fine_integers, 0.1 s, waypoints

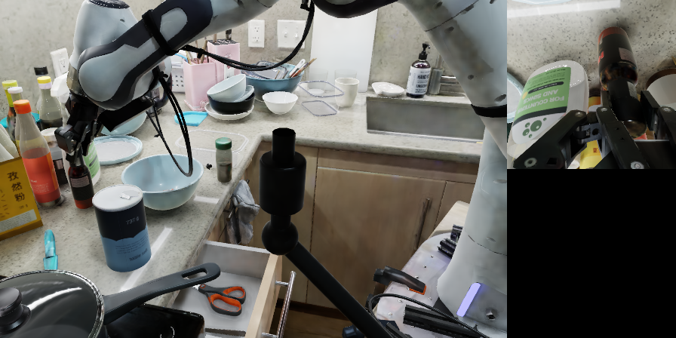R 771 294 137, 39 15 -91, -36 93 0, 33. Camera -28 641 523, 57 -67 -48, -76 -65 0
77116,29366,13704,-5036,26700,1144,3344

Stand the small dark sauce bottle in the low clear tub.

76939,29320,14827,-5015,26716,1099,45
